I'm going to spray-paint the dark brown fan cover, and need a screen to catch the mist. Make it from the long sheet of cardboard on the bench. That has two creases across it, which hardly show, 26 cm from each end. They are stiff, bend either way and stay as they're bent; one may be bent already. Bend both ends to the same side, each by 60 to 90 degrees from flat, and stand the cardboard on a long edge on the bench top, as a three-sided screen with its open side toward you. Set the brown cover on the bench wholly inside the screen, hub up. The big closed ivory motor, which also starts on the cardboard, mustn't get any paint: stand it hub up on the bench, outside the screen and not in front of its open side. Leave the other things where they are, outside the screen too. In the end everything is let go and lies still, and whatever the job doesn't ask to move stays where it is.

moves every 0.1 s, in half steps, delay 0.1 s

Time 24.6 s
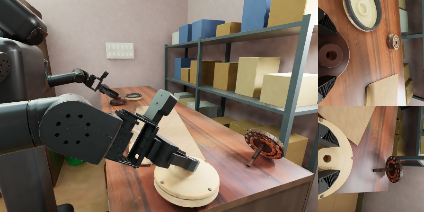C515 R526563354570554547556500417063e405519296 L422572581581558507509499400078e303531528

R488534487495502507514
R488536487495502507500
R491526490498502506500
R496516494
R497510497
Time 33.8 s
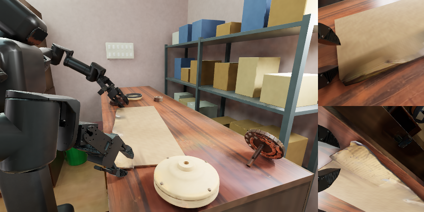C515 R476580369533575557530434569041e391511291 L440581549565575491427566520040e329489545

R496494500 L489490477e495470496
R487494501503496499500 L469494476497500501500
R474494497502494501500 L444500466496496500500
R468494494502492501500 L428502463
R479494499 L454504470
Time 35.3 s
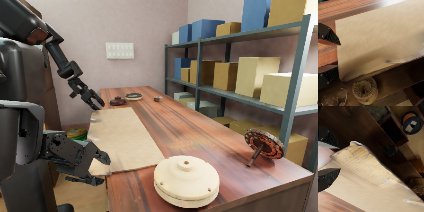C515 R460580362526574562520433572041e377515290 L401581535567574499426567511040e321459534

R501504479514500497505 L489506507493508489505
R496504488529500491505 L489506500491514478505
R488510491533502491500 L484512496490514475500
R490510492533502493500 L486512497490514475500
R491506495533500493500 L485512494488514476500
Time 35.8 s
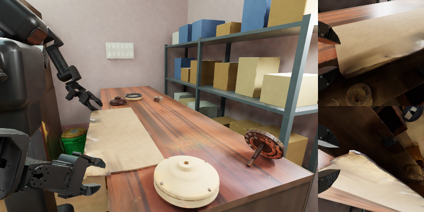C515 R458582359529556577515418555044e373521292 L399581534579559484442581513045e320466536

R492506493533500491500 L486512497488514476500
R489508494535502492500 L486512497490516475500
R489508494535502492500 L486510497490516475500
R489506502533500493500 L486510497488514474500
R490506511531500492500 L489510496488514474500
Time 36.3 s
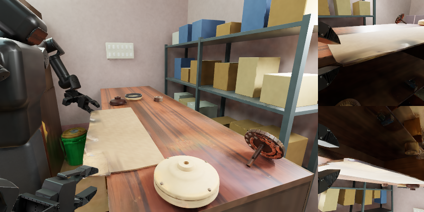C515 R454583358532527591507404527045e371530296 L397582532587535466467594510045e318481541

R485506535529500491500 L494512487489514477500
R482504555528500493500 L499508480490514475500
R479500563525500495500 L508506467491514478500
R482500555519500494500 L514506462494510483500
R485500546515500495500 L515500465493508485500
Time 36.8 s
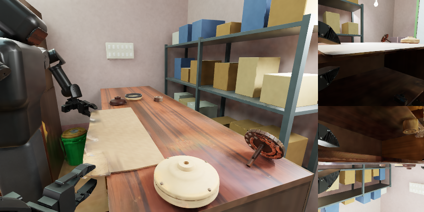C515 R449584370532504595501400504045e369538301 L397584524587513452488599505045e317496543

R495498526510500497500 L510500480496504492500
R498496510 L509500482498502495500
R504498501 L510498478496504492500
L509498476496506492500
L508498484498504493500
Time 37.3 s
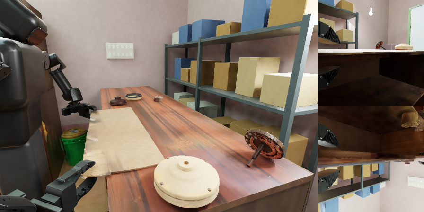C515 R448584373532500595500400500045e368540303 L399584518585506448494600502045e317502543

L507498488498502493500
L506500489
L505500491500502496500
L507500488498502495500
L506500489498502495500
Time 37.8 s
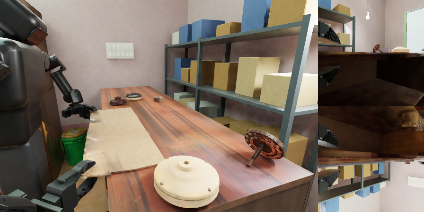C515 R449584373532500595500400500045e368540303 L400584515584501446499600500045e317505543

R500498500500500500460 L504498495499502497460
R500500500500500500460 L503498499500500500460
R500500500500500500465 L502498501500500500464
R500500500500500500484 L502500501500500500483
R498506499497500501493 L502506501501500503493
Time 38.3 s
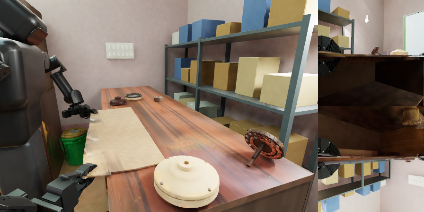C515 R449583373532498595499400499007e368540303 L400583514584499446501600499007e317506543

R498506499497500501493 L500506500502500501493
R498506499497500501493 L500506500502500501493
R498506499 L502506501
R498506499 L502506501
R498506499 L500506500
R498506499 L500506500
R498506499 L502506501
R498506499 L502506501
R498506499 L500506500
R498506499 L500506500
R498506499 L502506501
R498506499 L502506501
R498506499 L500506500
R498506499 L500506500
R498506499 L502506501
R507482505501500509494 L511482506493498508493
R515458510504500518494 L518458509485498512493
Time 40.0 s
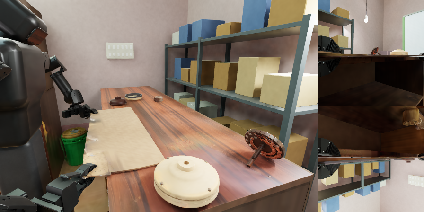C515 R450582374533500594503400499008e369539302 L401582515584500446498600497008e317504543

R523426517510500525493 L529424513475498514493
R528410521514502531493 L536406513468498516493
R525410524515502533493 L538406512468496516493
R523420525513502533493 L537414509468496516493
R519426528513504533493 L536420507468494516493
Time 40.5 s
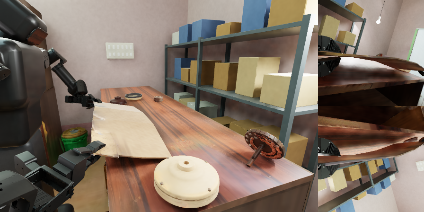C515 R458562379536500593531406488008e372531297 L409562518586500449483594471008e318493543

R518428532513506533493 L535424504470492517493
R515432535513506533493 L535430502470492517493
R514432537513506533493 L534432500468492518493
R513434539512508532493 L534434495468490518493
R513434541512510532493 L533438493470488519493
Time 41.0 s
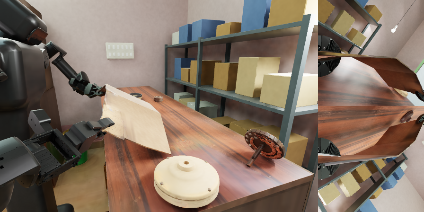C515 R464546387544502590557422474008e373520292 L418544520590502457472578444008e321481542

R514438543512512532493 L533444491472488519493
R513442545510512531493 L536446490472488519493
R512444547510514531493 L537450486472486519493
R514446548510514529493e511500500 L538452484473486520493e548422475
R515452551509514529493 L540456483473486520493e554422469
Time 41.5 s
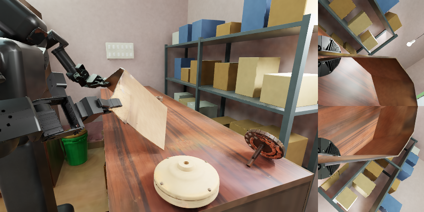C515 R469533397555510583573446459008e375515291 L428531520595510469469556423008e328464537

R518452554507516528493 L543462482473484520493
R520456556505516527493 L546468481475482521493
R521458559503516527493 L548470479475482521493
R525462560503518527493 L551476478476482523493
R528466562502518524493 L555478478479482522493
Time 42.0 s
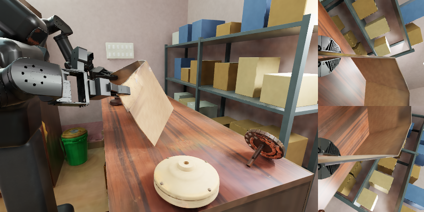C515 R476525410564524573576471442008e395508293 L441523518596523483476531408008e341446525

R534474564500518523493 L558486477481482523493e533446433
R537480563499518525493 L558492475481482523493e516454440
R523484541499510515493 L536490477489492513493
R526486539500510513493 L539490476491494512493
R534494551499518521493 L556498482487486519493
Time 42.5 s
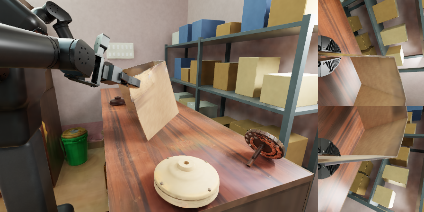C515 R484523423567539563571487431008e422485304 L454522517592539494488514402007e349435512

R531488543500514513493 L546492479491490512493
R533492544500512513493 L548494479493490512493
R537500554497516520493 L561500484489486517493e516498491
R538494548497514514493 L559494484493490512493e517504500
R533496542498512512493 L552494485494492511493
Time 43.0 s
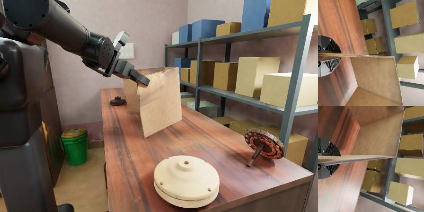C515 R493522434569551551562495422008e435470321 L467522515586551504501505400007e353432506

R528502538498510512493 L546500485494492511493
R525498535498508510493 L543498488495494507493
R519500528497508508493 L536500490495496507493e520510510
R514500526498506506493 L529500491498496506493e514512514
R511498523500504504493 L524498492497496503493
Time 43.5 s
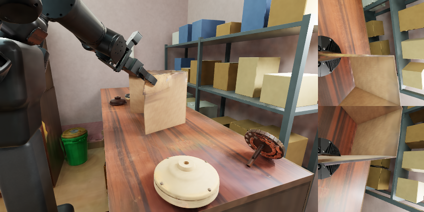C515 R500523441568559544555498417008e440465333 L476523514580559508509501400007e359433506

R505498515 L514498490
R499502508 L507502492
R497508508 L503508492
R495510507 L502510494e502510518
R494512504 L500512494e501512520
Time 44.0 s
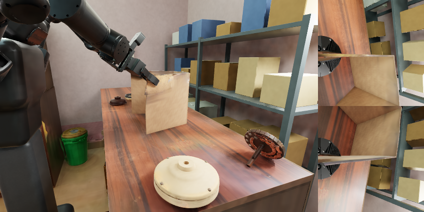C515 R501525443568559543554499416008e442465336 L478525514580559508510501400007e361435507

R494514504 L501512492
R497512503 L501510492
R495510502 L499508491
R496510500 L498506493
R496508500 L498506493
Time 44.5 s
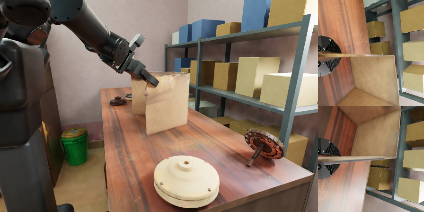C515 R501525443568559544555499416007e442466336 L478526514580559508510500400007e361436509

R496508500 L496506492
R496508500 L496506492
R496508500 L496506492
R497508501 L498504493
R497508501 L498504493
R497508501 L498504493
R497508501 L500502496
R497508501 L500502496
R497508501 L500502496
R497508501 L500502496
R498508499 L500502496
R498508499 L500502496
R497508501 L500502496
R497508501 L500502496
R498508499 L500502496
R498508499 L500502496
R497508501497500501528 L500502496499500502528
R497508501497500501529 L500502496499500502528
R498504499499500502523 L499500502500500500523
R501498498500500500509 L501498509500498500509
L502496507
L502496505
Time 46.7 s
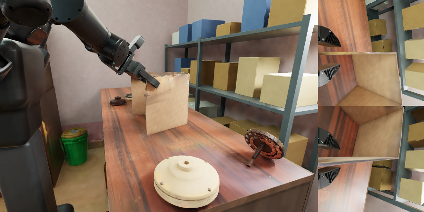C515 R500527443567560544555499416034e442466336 L478527513580560507509500400034e361436509

L501496503
hold
R473468481 L464466499
R443440464 L427438494
R432424458 L416426501501498498540
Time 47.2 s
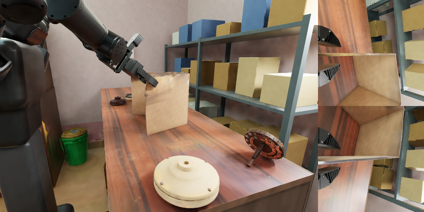C515 R495522439567560543554499416034e439466331 L471521513579560507509500400034e354434509

R436432453 L418434508501498498540
R463458444504504495500 L436462534500492500532e412502508
R486480439506508489500 L453486553500488500514e440512518
R492498435506510489500 L459500559497486501500
R492500463504506495500 L476500536497492501500
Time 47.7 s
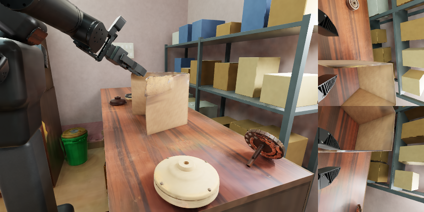C515 R487512424573554541550498414034e430469316 L455513522578560513517500401074e333432508

R495502462504506495500 L476506536499492502500
R501500441505508491500 L468510552499488502500
R500506430505510491500 L460514562499486502500e470516519
R498504459502506494500 L475510538499492502500e479514518
R498506459504506495500 L476518531497492501500
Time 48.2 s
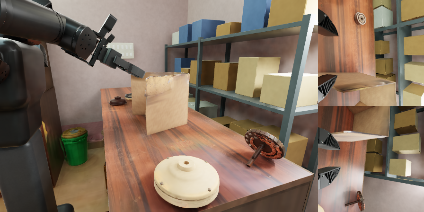C515 R487512411579548539545499411034e422481304 L448515533576562520525500403074e328434510

R501502439505508491500 L469528544499488502500
R499506427505510491500 L462538552497484501500
R498502459502506494500 L476524530497492501500
R497502490 L476530525499492502500
L470540534499490502500
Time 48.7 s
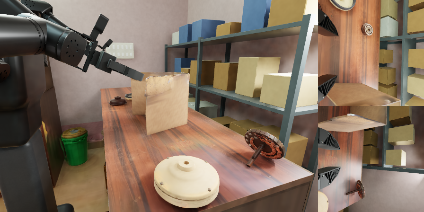C515 R488513400583542535539499408034e414492297 L442521543574562527535500406074e325436513

L463554537497488503500e489524530
L474538524499490502500e491520524
L476536523497490501500
L471544532497490501500
L462556539499488504500
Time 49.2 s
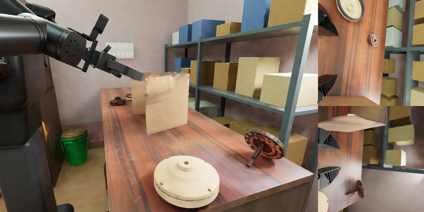C515 R488513400583543535540499408034e414492297 L434531552570563533544499410074e324440518

L474540524499490504500
L475540523497490501500
L469546531497488501500
L461558537497488503500
L474538524499492502500e495522519
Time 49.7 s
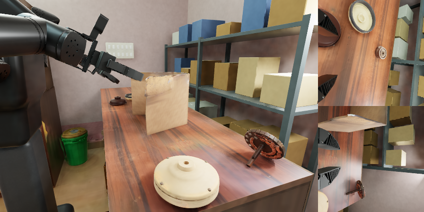C515 R488513400583543535540498408034e414491297 L427542561565565540552499415074e324444523

L472538528499490502500e494524521
L470542536499488502500
L464550540499486504500
L475538527499492502500
L479532522497494501500
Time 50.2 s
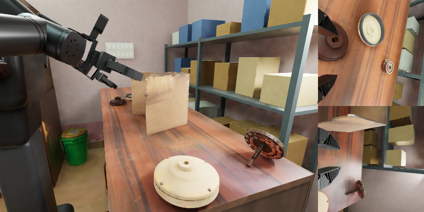C515 R488513400583543535540499408034e414491297 L420552568560566545560500420074e325450528

L481528523497492501500
L482526519499492502500
L486522516
L489518513500496500500
L490514511
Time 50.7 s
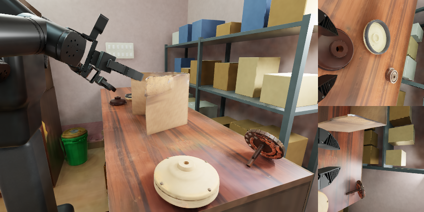C515 R488513400583543535540499408034e414491297 L416557573557566548565500424074e325453530

L491512507
L493512508500498500500
L493510506
L493510506499496502500
L493510506
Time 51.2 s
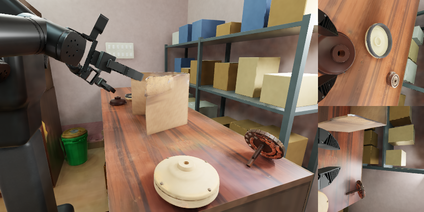C515 R488513400583543535540499408034e414491297 L414560575556567549566500425074e325455532

L497508503
L499504502
hold
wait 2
L517522511
L531544524
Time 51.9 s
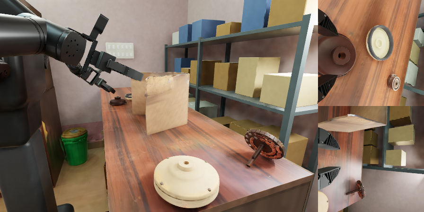C515 R488513400583543535540499408034e414491297 L415562577556567550567500425074e326457533

L533552527
L529544526
L523532519
L513520511
L508514507
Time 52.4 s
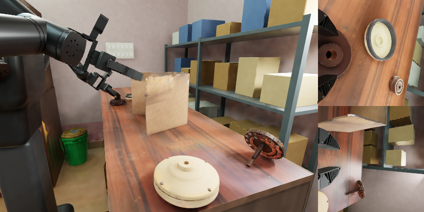C515 R488513400583543535540499408034e414491297 L422572582556567549567500425074e330468540

L503508503500500500460
L500504500500500500460
L500500500500500500460
L500500500500500500460
L500500500500500500460
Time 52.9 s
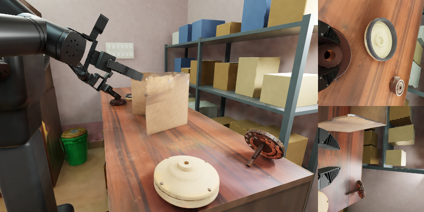C515 R488513400583543535540499408034e414491297 L422573583555567550567500425047e330469540

L500500500500500500460
L500500500500500500460
L500492500
L500482500
L502462501
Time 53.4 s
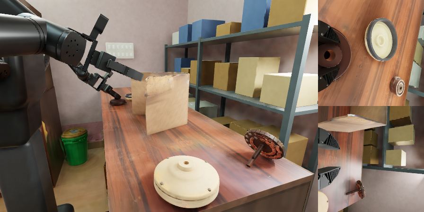C515 R488513400583543535540499408034e414491297 L421573582555568549567500426047e330468540

L506444502
L512452507
L511474504
L508488503
L508486503
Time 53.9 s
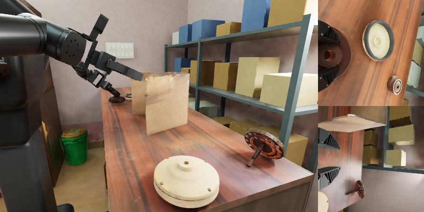C515 R488513400583543535540499408034e414491297 L421567582554568549567500426047e330464538

L507486505
L509486505
L507488505
L505490504
L503494503
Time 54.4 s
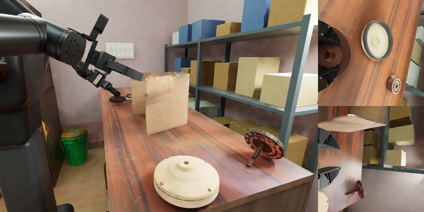C515 R488513400583543535540499408034e414491297 L422566582555567549567500426047e329463538

hold
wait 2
L507498470500502500490
L511496440501506498490
L515498420499510497490
L505502451
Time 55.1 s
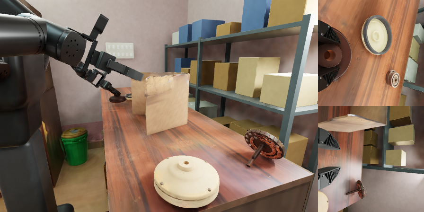C515 R488513400583543535540499408034e414491297 L424565573558566548564500423047e329463537

L503502452
L508498437500504500490
L514500416498510499490
L507504447498506499490e494512504
L506504449498506499490e493516508
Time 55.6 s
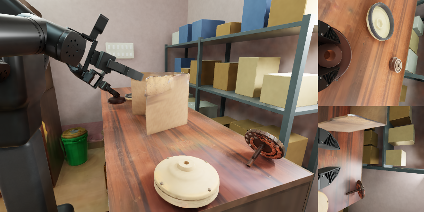C515 R488513400583543535540499408034e414491297 L426564560560566546561499421047e330463538

L507500436
L512500417498508499490
L508502443498508499490
L507504447498506499490
L508502437501504498490
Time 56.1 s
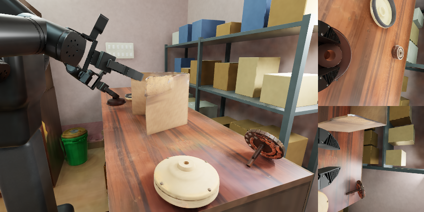C515 R488513400583543535540499408034e414491297 L428563548562565545559500419047e330467539

L512502415498508499490
L506504445497506501490
L508502445498508499490e500534513
L510502433500506500490e502552518
L514504416496510499490
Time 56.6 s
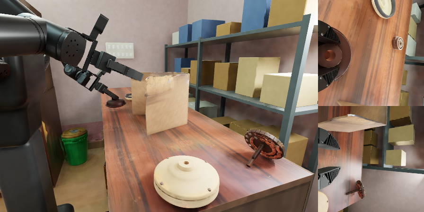C515 R488513400583543535540499408034e414491297 L430563532564564543555500417047e333474542

L510502444498508499490
L508504445500506500490
L512504432500506500490
L517504414496510499490
L508504443497508501490e540514502
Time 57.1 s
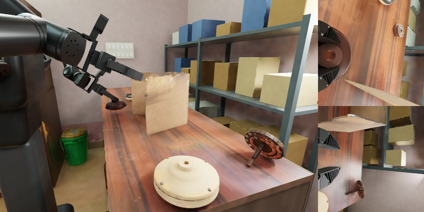C515 R488513400583543535540499408034e414491297 L435562517567562540551499414047e341482544

L508506445499508502490e548510498
L513504437500506500490
L518502417498510499490
L508504445497508501490
L509506448500506500490
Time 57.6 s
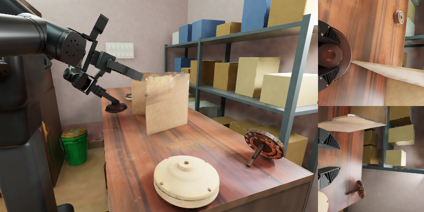C515 R488513400583543535540499408034e414491297 L438562504570562536546499411047e359483542

L517504438500506500490
L525502422500512500490
L531504435500508500490
L539506440500508500490
L533502452501508498490
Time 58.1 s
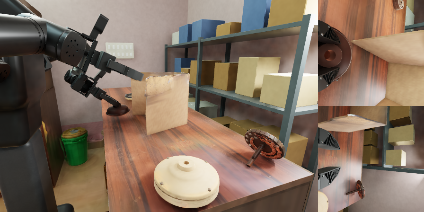C515 R488513400583543535540499408034e414491297 L446563488572562532542499409047e376483535

L541502464501508498490
L554504469502508501490e542488467
L546500474503506499490e537484469
L550498486501506496490
L562504495501508498490
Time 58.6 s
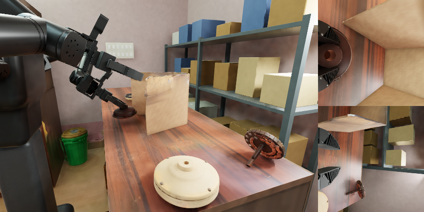C515 R488513400583543535540499408034e414491297 L458563481575561528536499407047e386482528

L560502499503506499490
L561500503503506499490
L567502508501506498490
L572500514501506498490
L541500509
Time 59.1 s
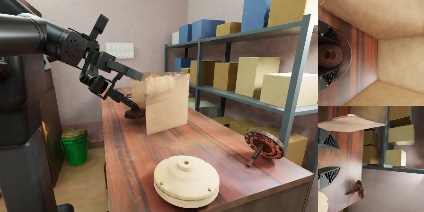C515 R488513400583543535540499408034e414491297 L476564482577559524530499405047e389481525

L541502511503502499490
L558506511502506501490
L572502514501506498490
L545498512
L543502510502502501490
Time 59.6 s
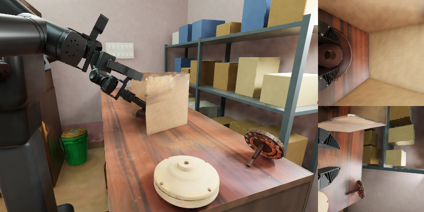C515 R488513400583543535540499408034e414491297 L489564484579558522527499404047e392481522

L557506508502506501490
L562500512
L545500512501502498490
L531514509e508520496
L523522506500502500490e508524496
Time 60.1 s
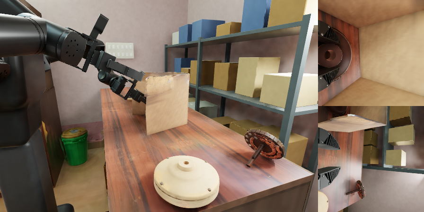C515 R488513400583543535540499408034e414491297 L501565486580557519523500403047e396483518

L518524504
L516518504
L513514505502502501490
L507508505
L501510503
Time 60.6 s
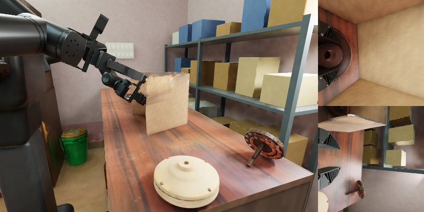C515 R488513400583543535540499408034e414491297 L505569486580557518522500402047e398487517

L499512504
L499516504
L500512504
L499510504
L497512503
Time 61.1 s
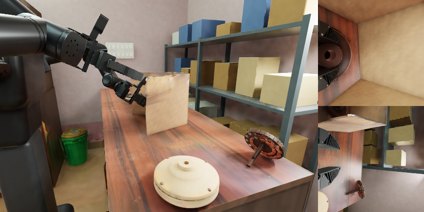C515 R488513400583543535540499408034e414491297 L505571486580557518522500402047e399488517

L497512503499500502532
L495510502499500502532
L495508502501500503528
L490516505500500504513
L488518504
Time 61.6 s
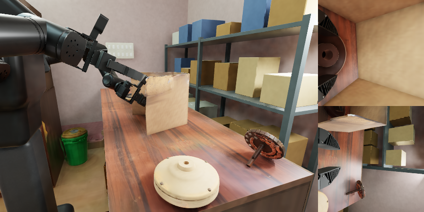C515 R488513400583543535540499408034e414491297 L506570486581556518522499402077e399489516

L488518504
L491516501
L493510502
L496506500
hold
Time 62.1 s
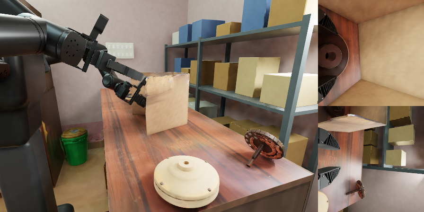C515 R488513400583543535540499408034e414491297 L505572487580557518522499402077e398487518

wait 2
L476468495
L452434491
L444432485
L441452480
L445470482
